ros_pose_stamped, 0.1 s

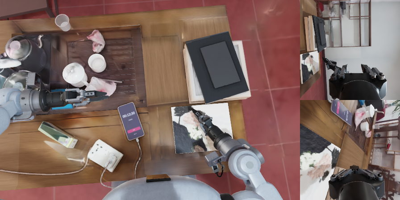R 334 -169 133, 74 39 -54, 48 25 84, 0. L 364 142 360, 0 -100 1, 0 1 100, 43. Camera 166 15 1139, 22 -2 -98, -8 -100 0
right_pose: {position: {x: 0.3343, y: -0.1695, z: 0.1334}, orientation: {x: 0.454, y: 0.752, z: 0.409, w: 0.248}}
right_gripper: {position: 0.0000}
left_pose: {position: {x: 0.3641, y: 0.1422, z: 0.3595}, orientation: {x: 0.705, y: 0.001, z: 0.002, w: 0.710}}
left_gripper: {position: 0.0432}

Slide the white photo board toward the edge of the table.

right_pose: {position: {x: 0.3423, y: -0.1678, z: 0.1210}, orientation: {x: 0.457, y: 0.760, z: 0.395, w: 0.241}}
left_pose: {position: {x: 0.3641, y: 0.1421, z: 0.3596}, orientation: {x: 0.705, y: 0.001, z: 0.002, w: 0.709}}
left_gripper: {position: 0.0439}
